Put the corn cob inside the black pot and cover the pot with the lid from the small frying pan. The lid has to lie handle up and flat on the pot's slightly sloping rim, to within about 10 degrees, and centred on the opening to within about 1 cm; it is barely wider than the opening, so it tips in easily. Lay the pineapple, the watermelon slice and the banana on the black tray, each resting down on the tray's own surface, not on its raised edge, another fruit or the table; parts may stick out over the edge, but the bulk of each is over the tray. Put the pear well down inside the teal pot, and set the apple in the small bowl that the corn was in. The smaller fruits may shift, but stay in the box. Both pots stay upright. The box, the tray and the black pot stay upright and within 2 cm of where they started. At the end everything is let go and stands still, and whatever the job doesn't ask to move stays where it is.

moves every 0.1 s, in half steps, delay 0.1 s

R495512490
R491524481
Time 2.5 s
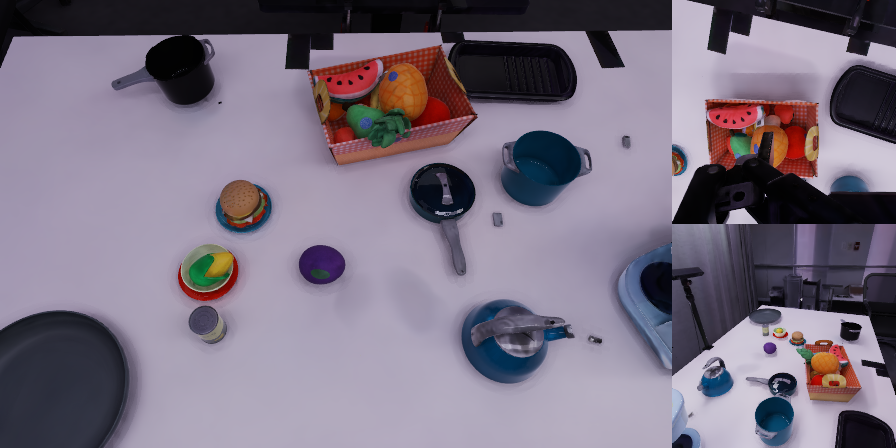C563 R546574432487599506597511524088e531496545

R480558454497504497500
R467588429496506496500
R454618408495508493500
R448634397497508492500
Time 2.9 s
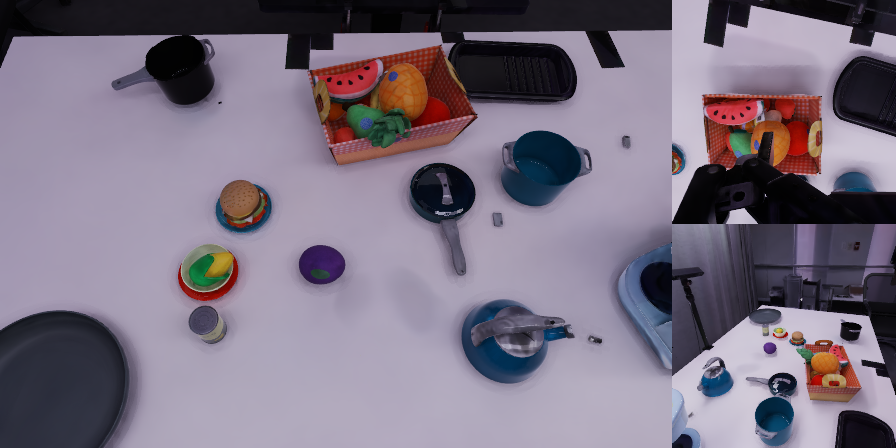C563 R543585423490599504598509520088e532494536

R445642392497510492500
R446644390497510492500
R449644390497508492500
R449644390495508490500
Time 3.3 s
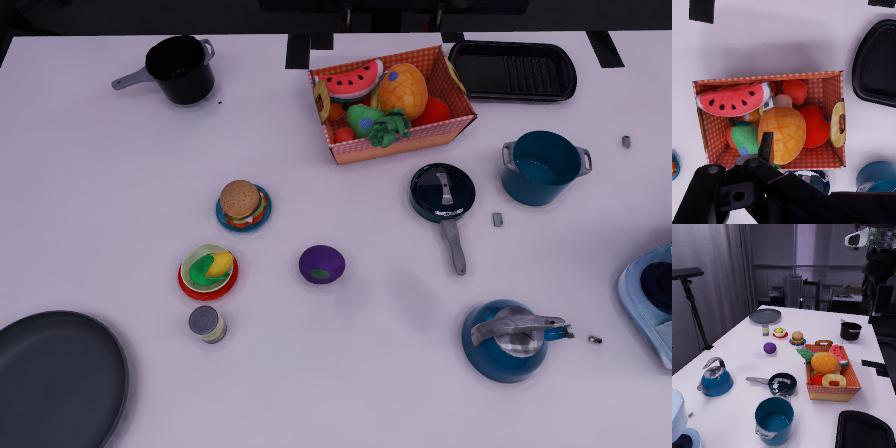C563 R537604411495600503599505514088e532492519

R453634394495506493500
R456626397497506492500
R467608409497504494500
R473594420497504494500
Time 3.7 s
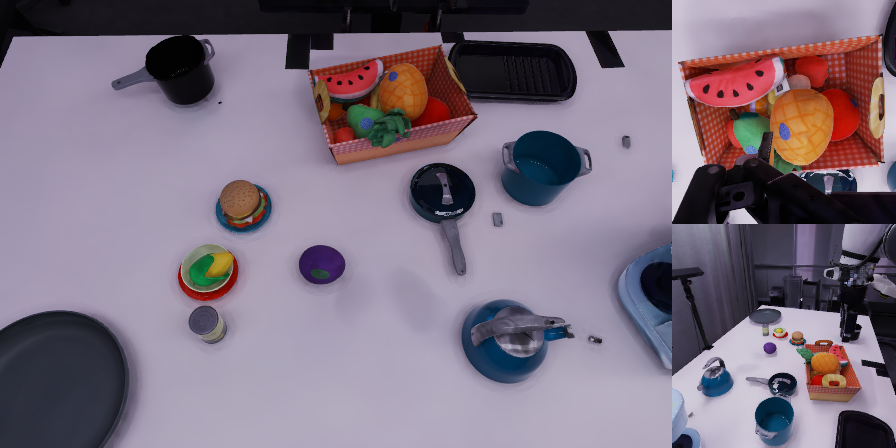C563 R530623399498600501599502510088e531494499

R483570441497502494500
R490550455497502494500
R493524469
R495508476
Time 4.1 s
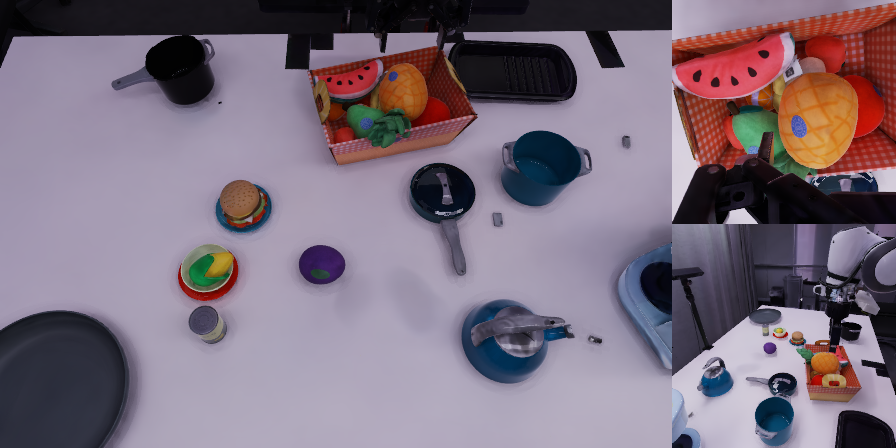C563 R529634393499600502600501508088e530497488

R495498482
R495494485
R497494486
R495496487
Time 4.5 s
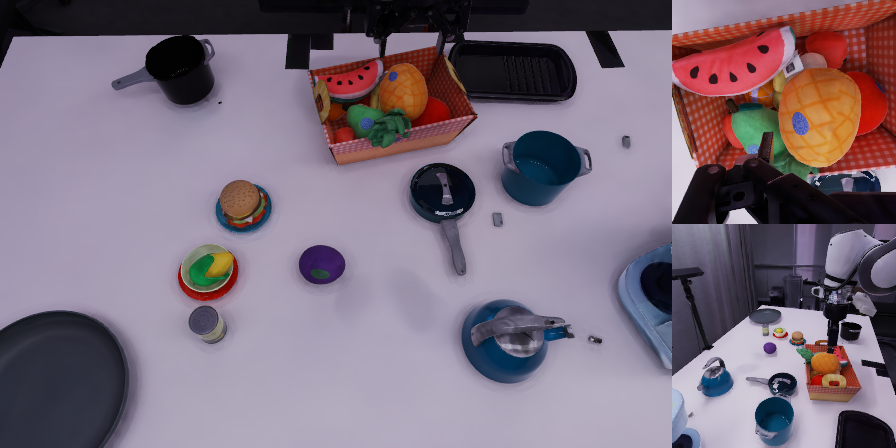C563 R529634392499600501600500508088e530497486

R497496489
R498498493
hold
hold
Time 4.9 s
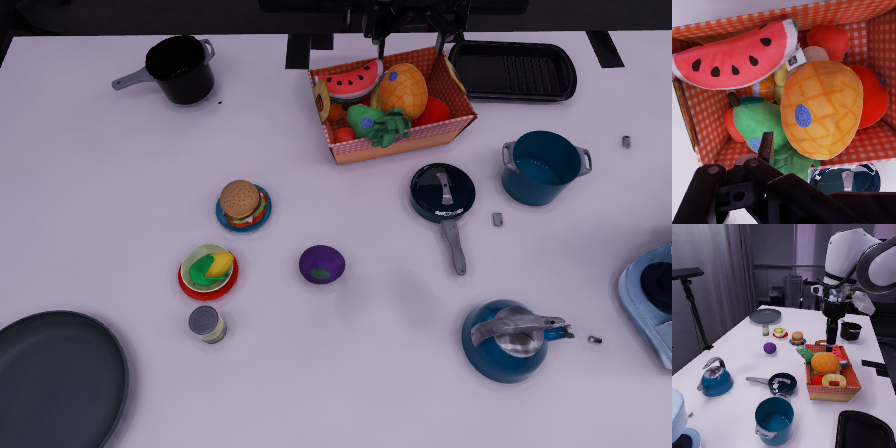C563 R528633391500600500600500509088e529498486

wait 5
R500510500
R501522499
R501544499
R503562497
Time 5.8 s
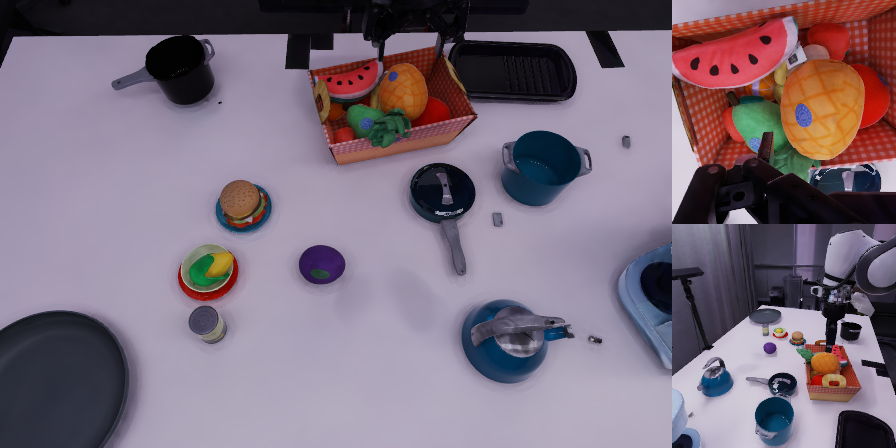C563 R528635390500600500600500509088e529499484

R503576500
R503582500501498501500
R503578503
R501572501
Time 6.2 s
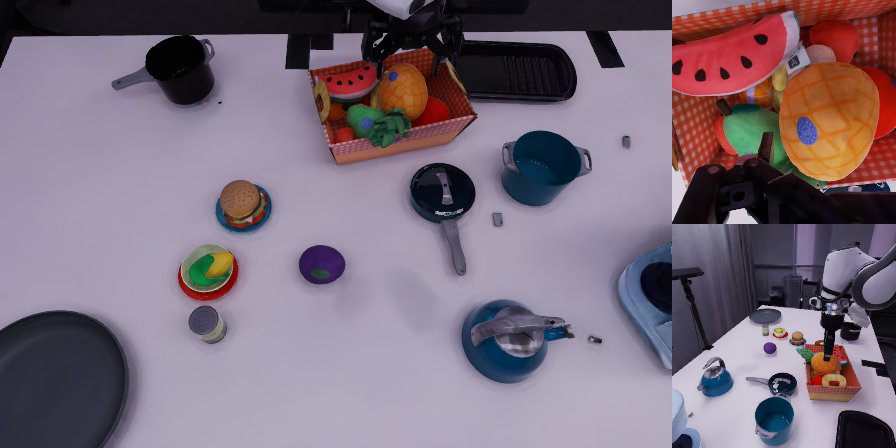C563 R528646391501600500600499509088e529502477

R501558501
R499546501
R500532500
R499524499
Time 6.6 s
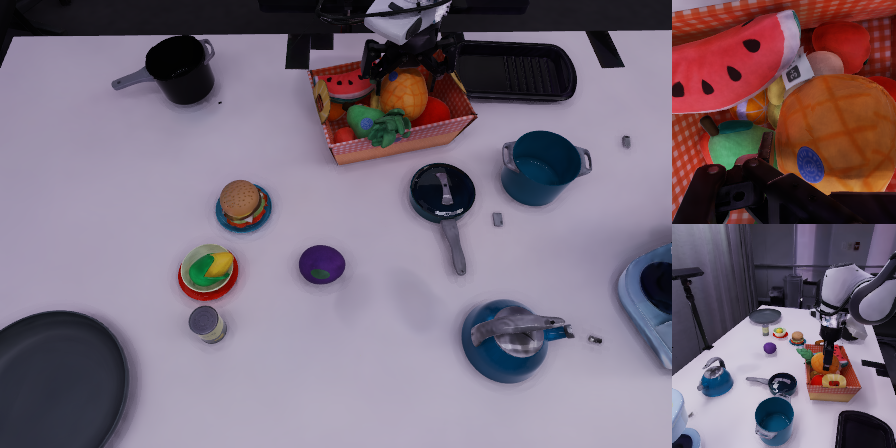C563 R529655391501600500600499509088e529505472

R499512499
R499506499
hold
hold
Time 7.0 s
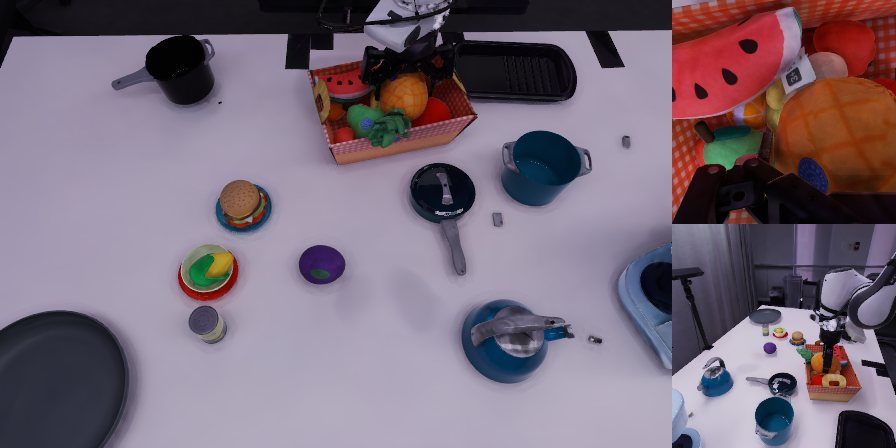C563 R529656391501600500600499509088e529506470

hold
R499498501500498503460
R499498501500498503460
R499498501500498503460
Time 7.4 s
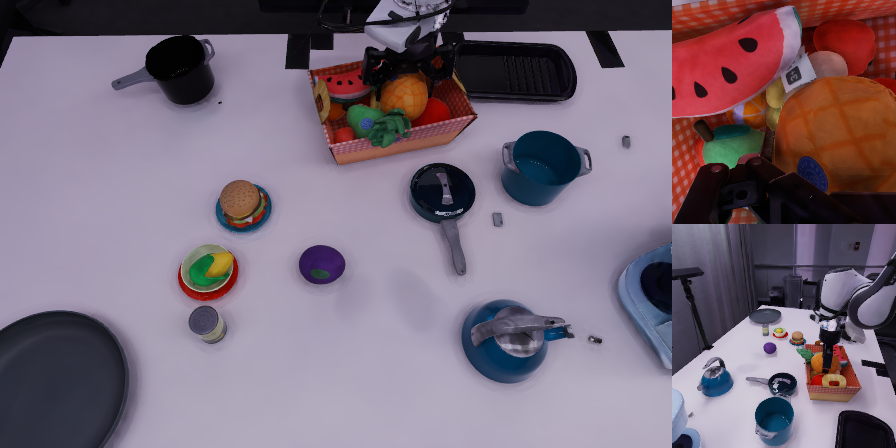C563 R529656391501600500600499510076e529506470

R496500502499500501460
R496500502500502500460
R497500503500502500460
hold
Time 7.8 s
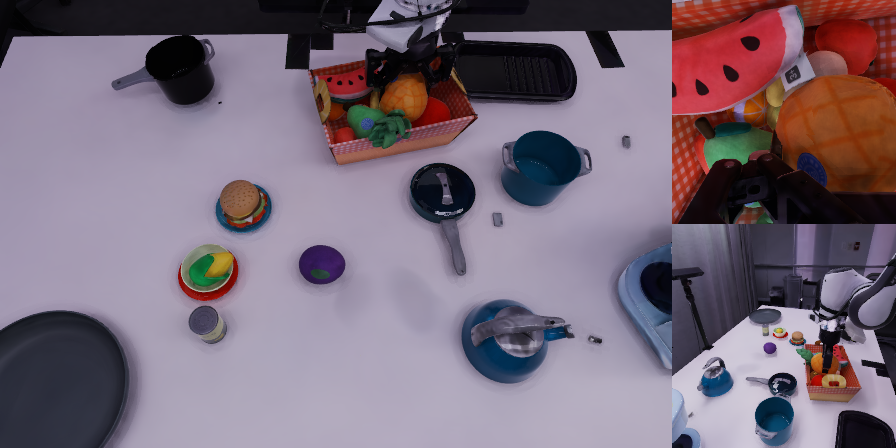C563 R529656391500600500599500510075e529506470

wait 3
R501486499
R504472493
R509438487
R513408482
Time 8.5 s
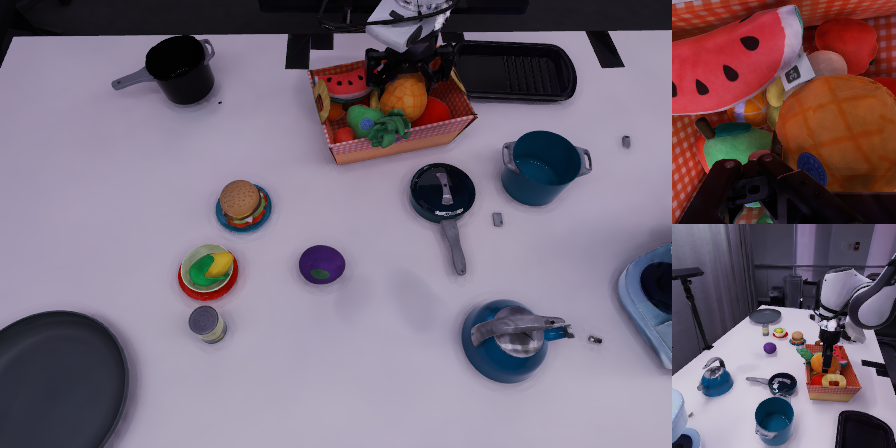C563 R528654390500600499600500509075e529505473

R522366488
R534338499
R564330519
R589334536
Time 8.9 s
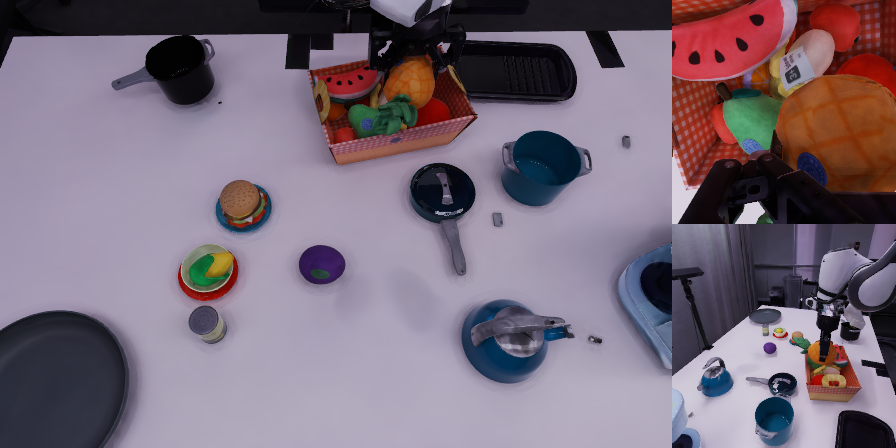C563 R531638387500600499600501509075e530500480

R621374560504500501490
R642412576506502503490
R652466591506502505490
R654502598507502507490
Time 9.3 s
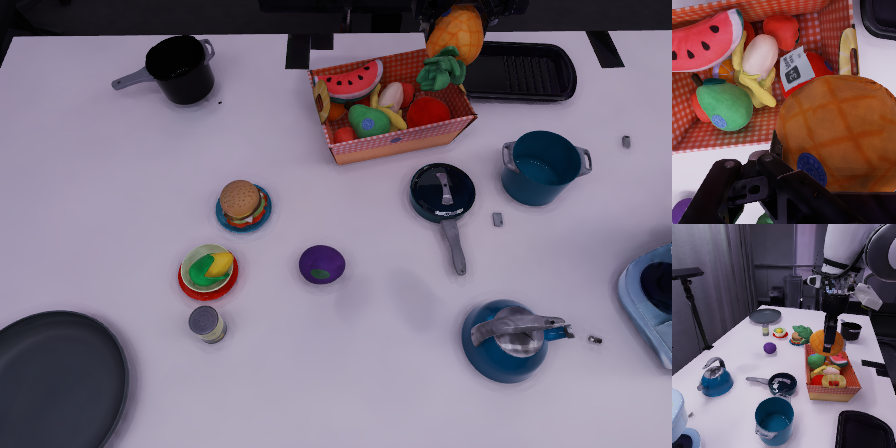C563 R549622392499600499600501508075e534495493

R646532599507502507490
R640548593507504507490
R632560587505504507490
R632572578502504507490
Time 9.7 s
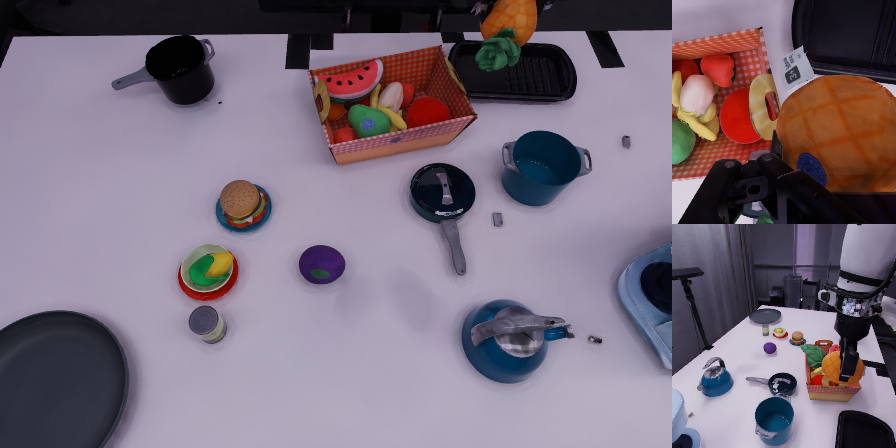C563 R571628406495600502600505506075e538495495

R632586572502504507490
R632594570503504506490
R623594564504504504490
R614592556
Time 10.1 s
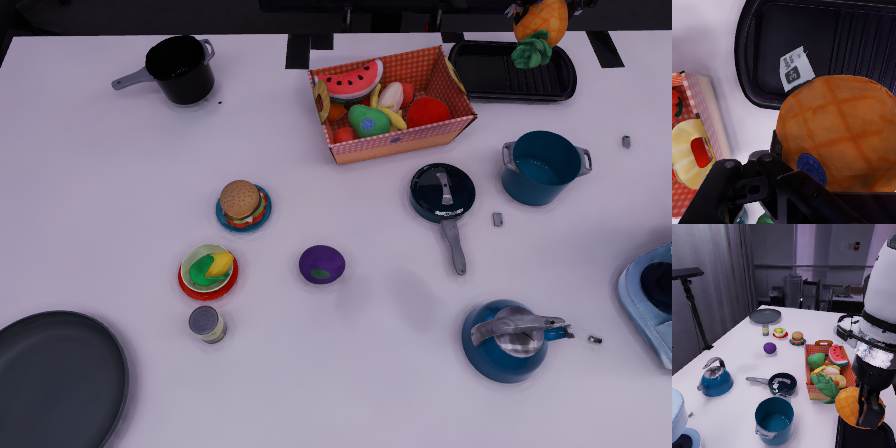C563 R591642419491600502599509504075e545498488

R598578541
R586566530501502501490
R566548520
R551534512
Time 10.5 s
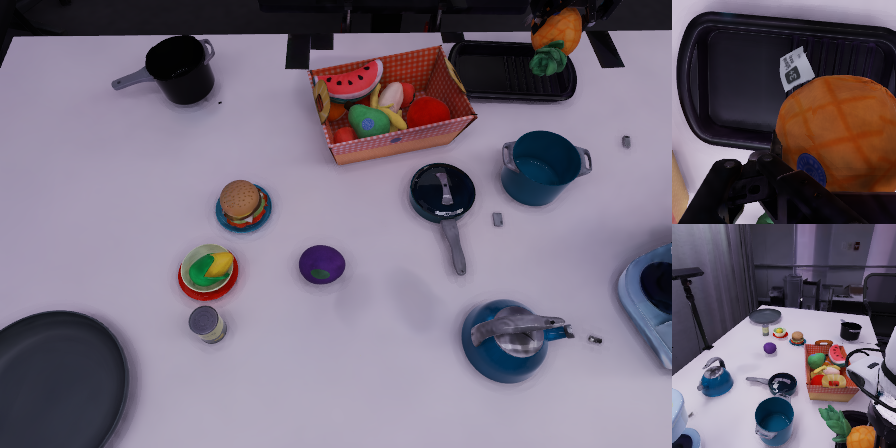C563 R601651424490599503599510503075e549502482

R534518504
R522508496
R514502494
R513500495
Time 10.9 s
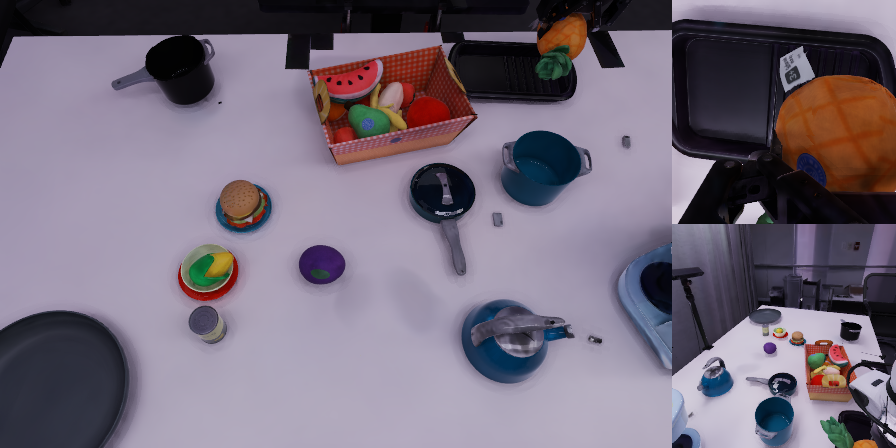C563 R604653425490599503599510503075e552504479

R511498497
R511500497
R510500498
R507500501
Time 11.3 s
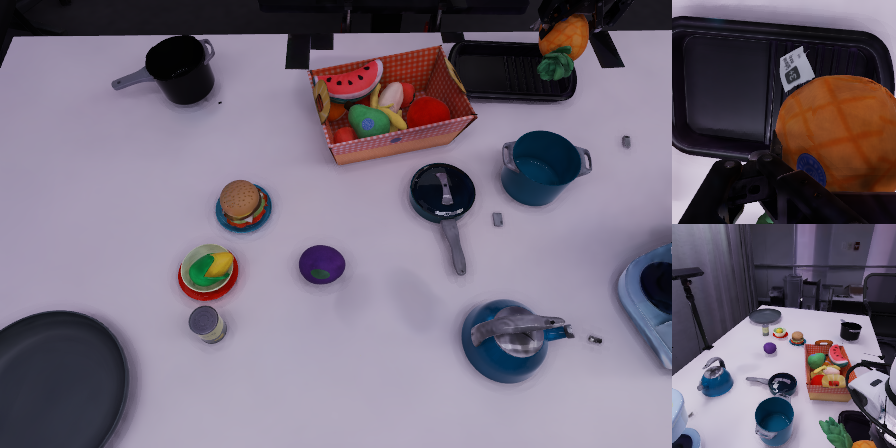C563 R605653424490599503599510503075e552504479

R504500501
hold
hold
R497498503
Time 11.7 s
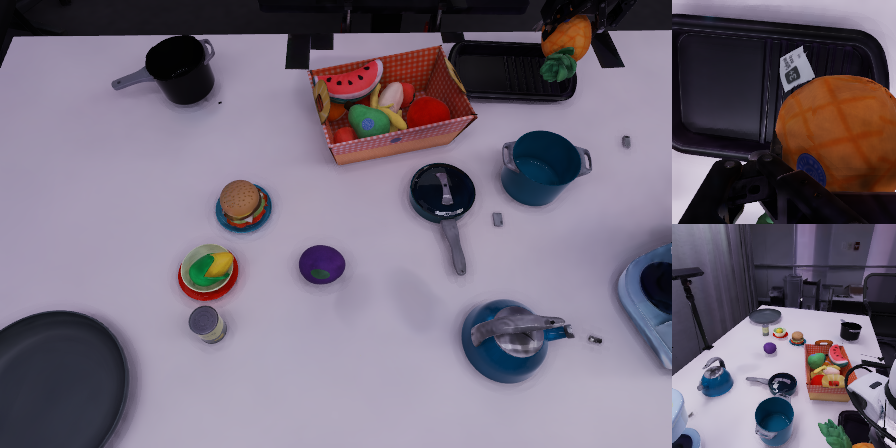C563 R606654424491600503600509503075e552504479

R497498503
R497498503
R497498503
hold
hold
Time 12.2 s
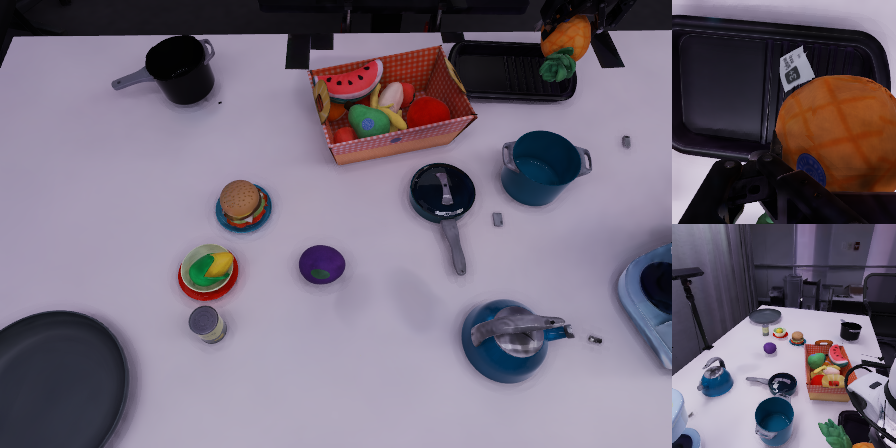C563 R606654425490599503599510503075e552504479

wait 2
R501508501
R503518500501500501490
R506540500
R510560498504502501490
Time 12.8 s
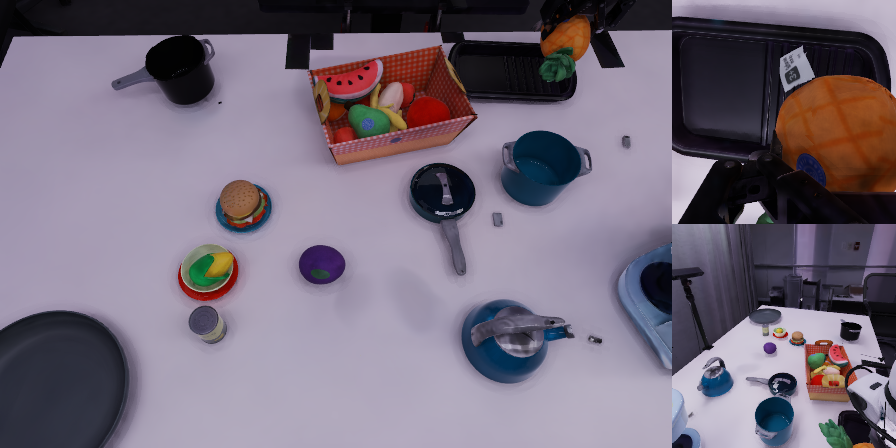C563 R606654425490599504599510503075e553506477

R510572495
R508578491
R505572488
R504562490
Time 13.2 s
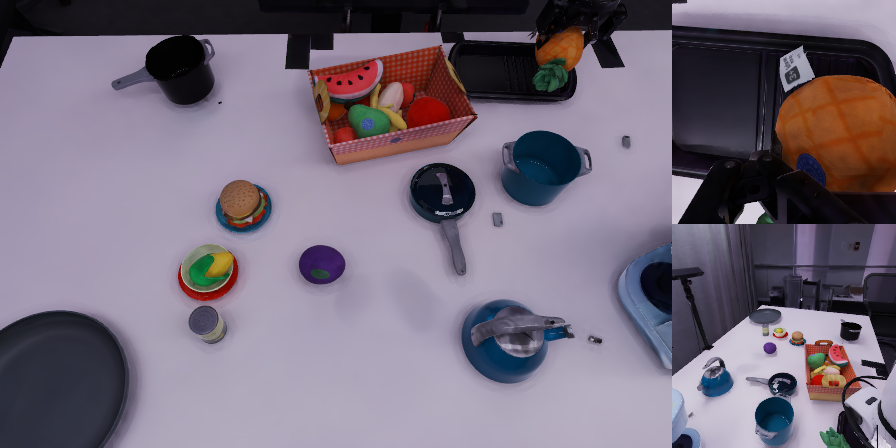C563 R606663426488599507599512502075e556509473

R504548490
R504536490494498497490
R505524488494498497490
R505516488496498496490
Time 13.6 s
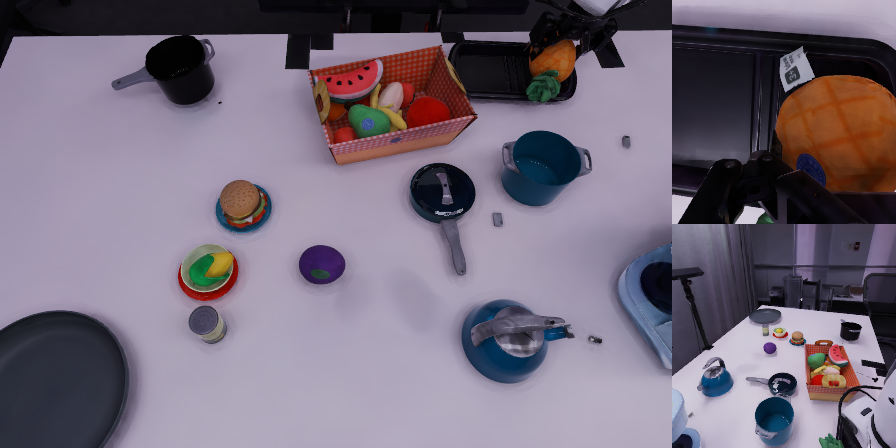C563 R606669426487599507599513502075e558513469

R505510488496498496490
R504508490496498496490
R504508490496498496490
R502510491496498496490
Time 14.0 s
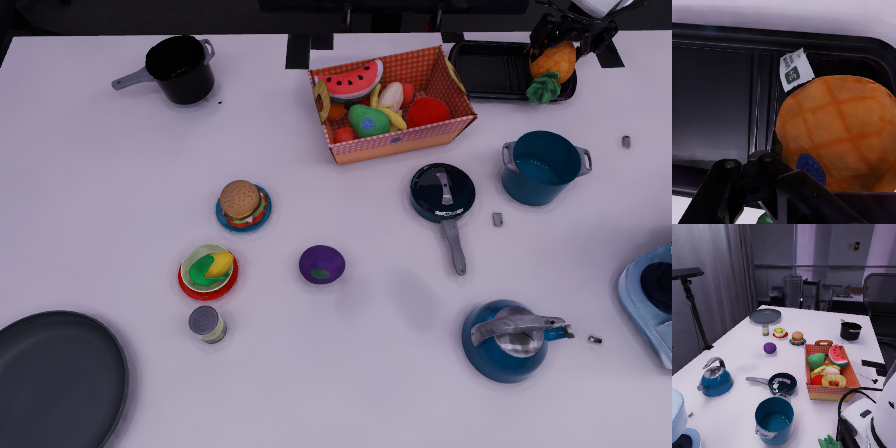C563 R606669426488599507599512503075e558513469

R501508493
R500508497
R499504501
hold
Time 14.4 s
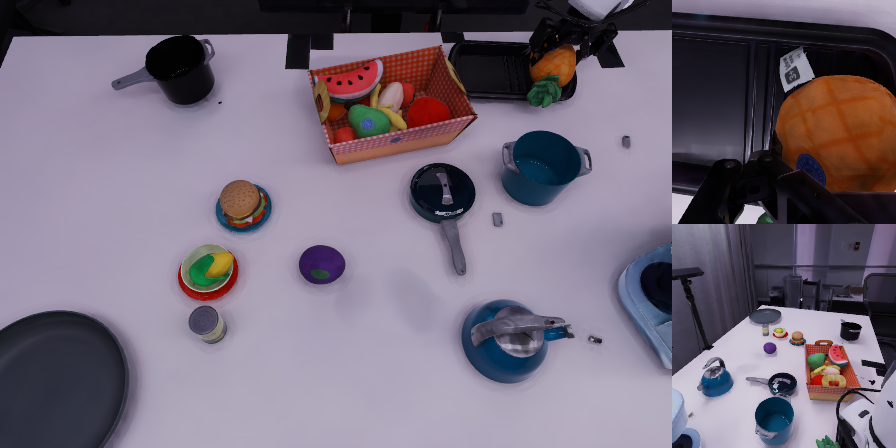C563 R607670425489599505599511503075e558514468

hold
R499498501
R497498503
R497498503
R497498503
R499496501
R499496501
R499496501
R499496501
R499496501
R499496501
R500496500
R499496499
R499496499
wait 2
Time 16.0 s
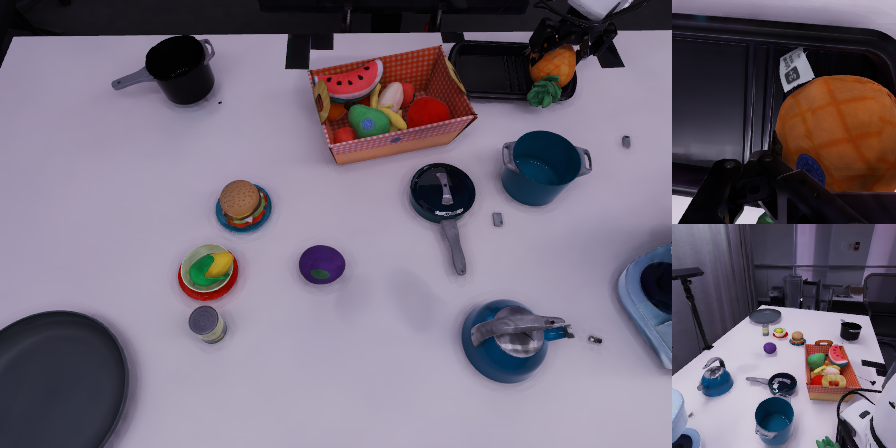C563 R607670425489599505599511503075e559514469

hold
hold
hold
R500500500500500500514
R500500500500500500513
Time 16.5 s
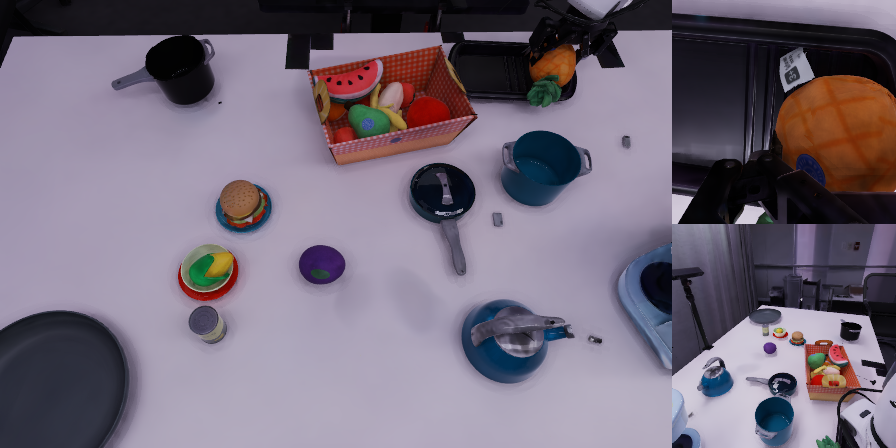C563 R606670425489599505599511503075e558514469

R500500500500500500513
R500500500500500500507
hold
hold
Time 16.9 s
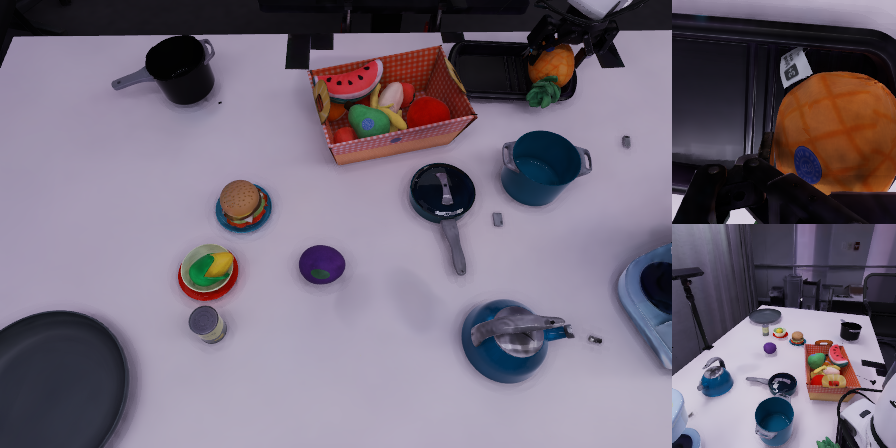C563 R606670425489599505599511503088e558513469

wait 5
R501484501
R503468500
R506430500
R507394504
R480366495506494500485
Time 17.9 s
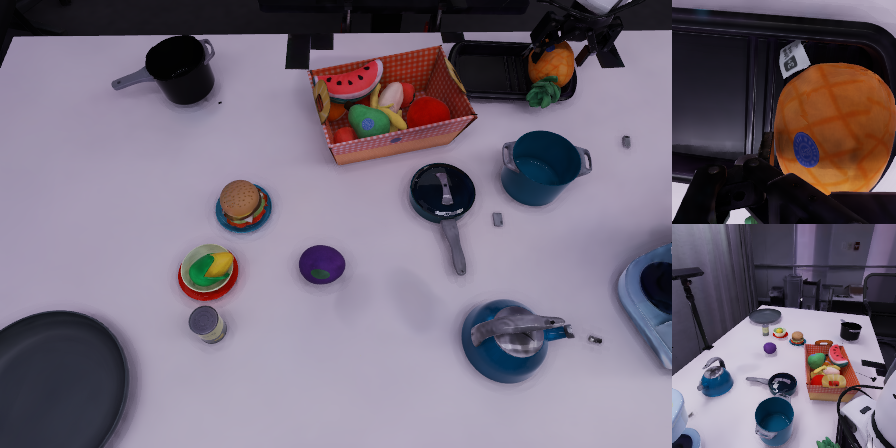C563 R608664423489599503599510502088e556510473

R450350484507488498485
R405366464510482498488
R372390450511480497500
R353424444513476495500
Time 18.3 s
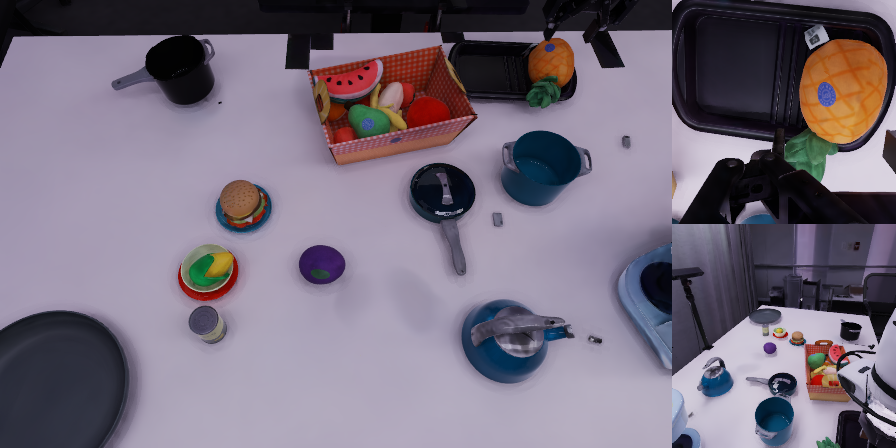C563 R598644417490599504599510507073e548502482

R350448441512474492500
R352468440512472492500
R354480437512472492500
R356488435514470491500
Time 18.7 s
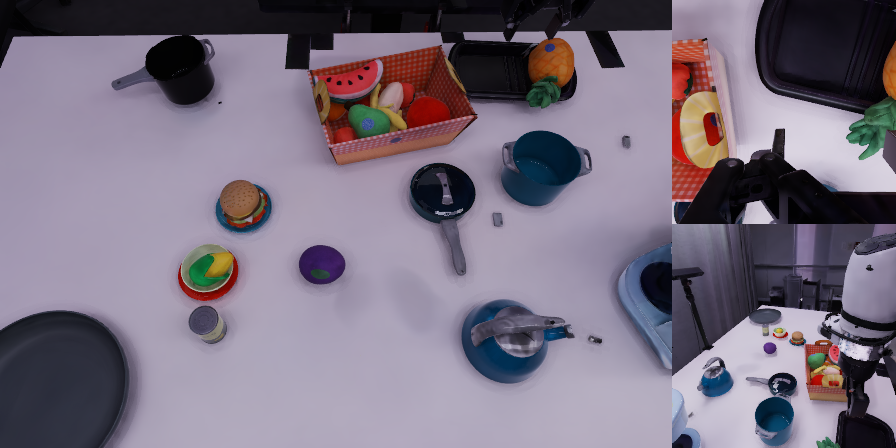C563 R574637406491599506598508519073e540498486

R360494431512470490500
R361496424512470490500
R365502416512470490500
R366512412514472488500
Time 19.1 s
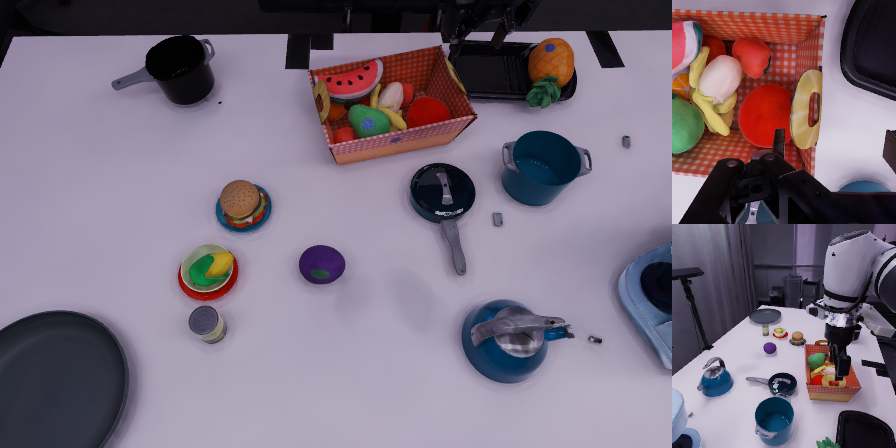C563 R550635397493599507595505532073e534499484

R367522408512474487500
R375528409512476487500
R380532411511478488500
R402532420511482488500
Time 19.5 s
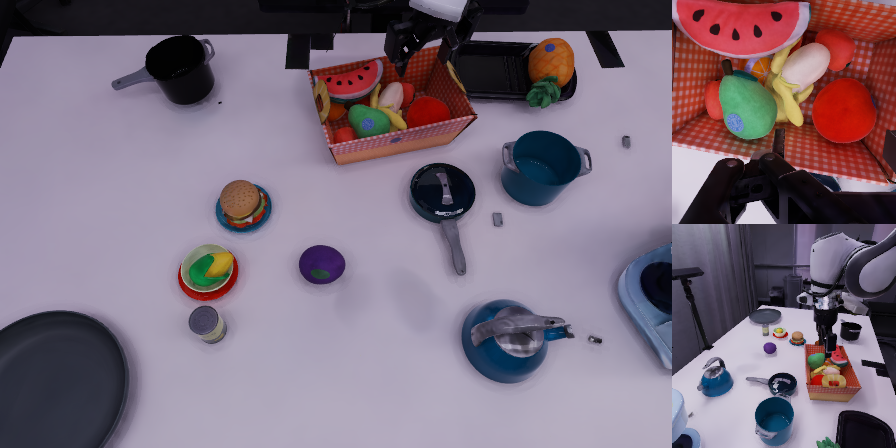C563 R528636386494599510591501542073e528502477

R422530428509484490500
R450526443508488491500
R468522455508492491500
R489518468507494493500
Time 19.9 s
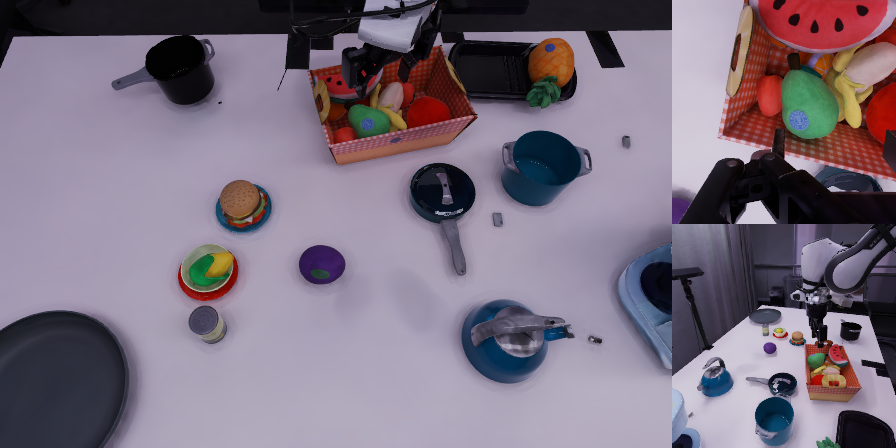C563 R516639379495599511589499546073e524506471

R499514477507494493500
R505512483505496494500
R505512486505496494500
R507510487504496493500
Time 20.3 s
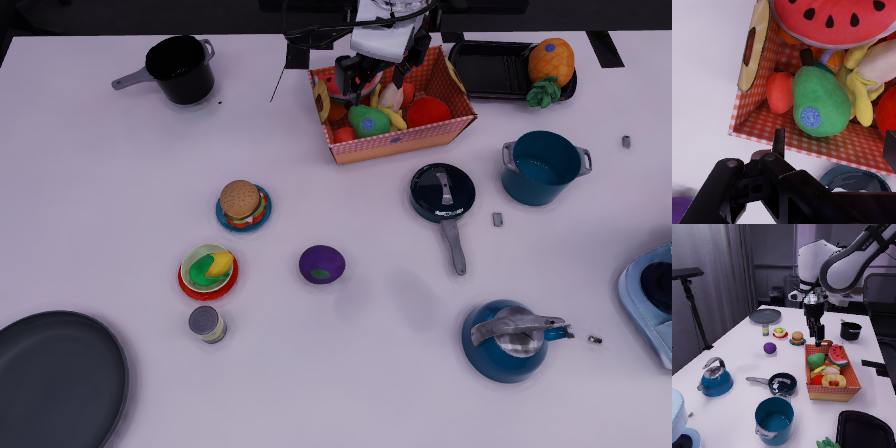C563 R515639378496599512588498547073e524508469

R507512487505496494500
R507510487504498493500
R504510490
R503506494
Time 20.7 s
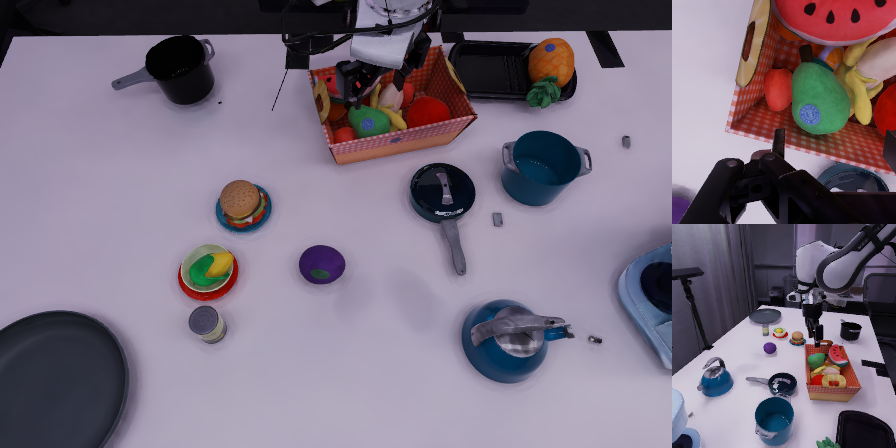C563 R515640376498599513588495548073e523509467

hold
hold
R503496503
R503496503
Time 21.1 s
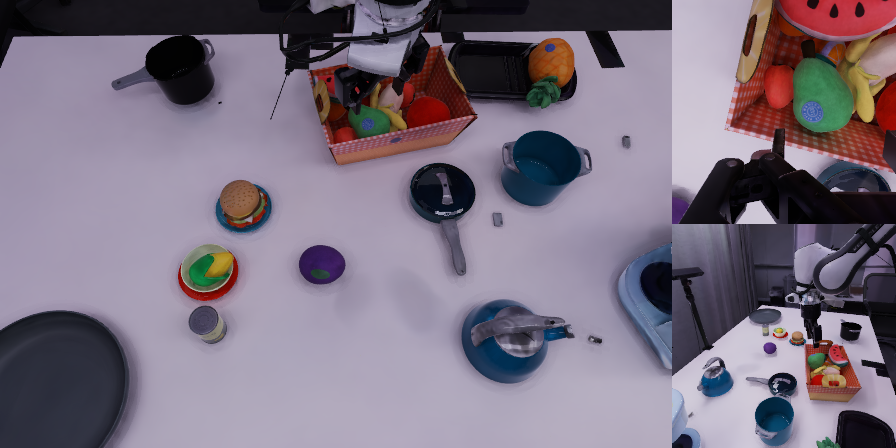C563 R515641376499599514588494548073e523510466

R503496503
R502496504
R500496503
R499496504
R499496504
R499496504
R500496503
R502496504
R502498504
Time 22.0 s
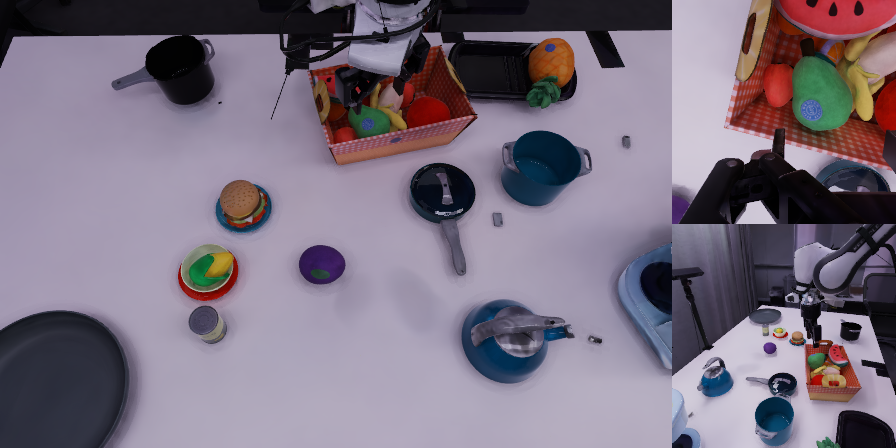C563 R515641375499599514588494548073e523510466

R502498504
R500500506
R500502506
R502502504
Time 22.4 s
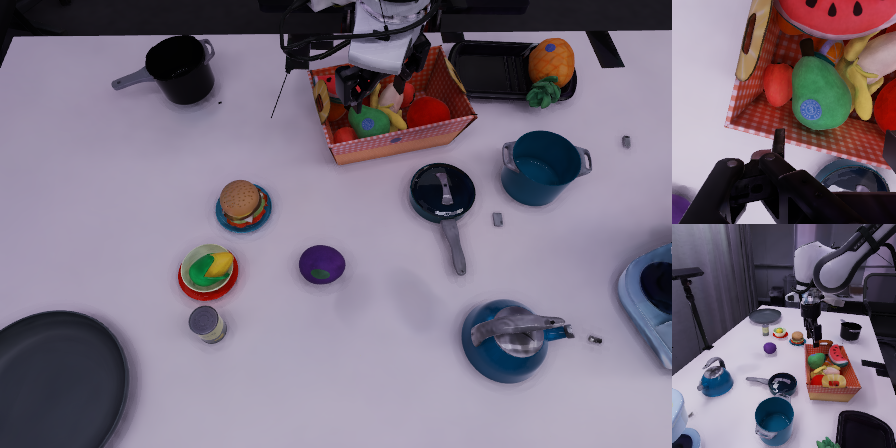C563 R516640376499599514588494548073e523509467

hold
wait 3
R500510500
R500522500
R499544501495500493500
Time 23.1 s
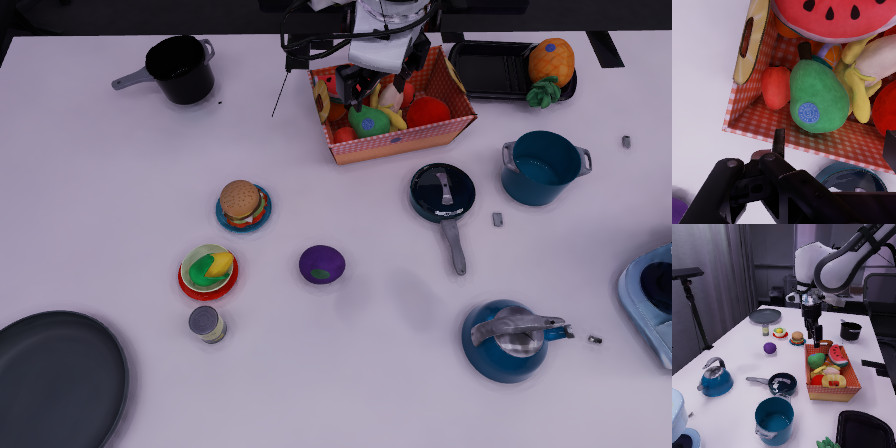C563 R516641377499599514588494548073e523510467

R497564500492500488500
R496580499492498488500
R494590497494496489500
R497590494495496493500
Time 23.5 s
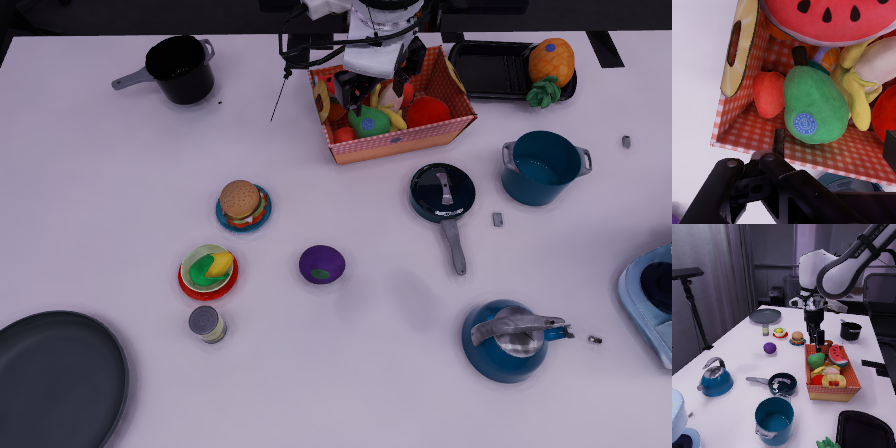C563 R515648379503599513588491547073e521511465

R502586491494496495500
R505572491496496496500
R505562491496496496500
R501548490496496499500
